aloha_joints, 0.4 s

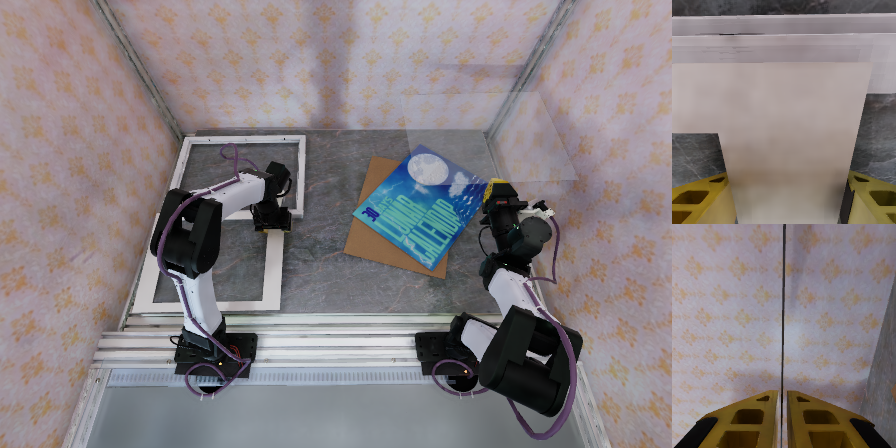R joints -26 63 19 49 -26 92, 340 -385 249, 100 1 7, 7 1 -100, 2. L joints -17 113 75 -51 0 -20, 338 183 23, 3 0 -100, 1 -100 0, 48. Camera -112 3 852, 49 0 -87, 0 -100 0
[-0.290, 1.967, 1.313, -0.884, -0.007, -0.355, 0.52, -0.454, 1.096, 0.330, 0.851, -0.452, 1.614, 0.02]

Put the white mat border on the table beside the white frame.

[-0.319, 1.921, 1.251, -0.856, -0.003, -0.394, 0.06, -0.454, 1.096, 0.330, 0.851, -0.452, 1.614, 0.00]
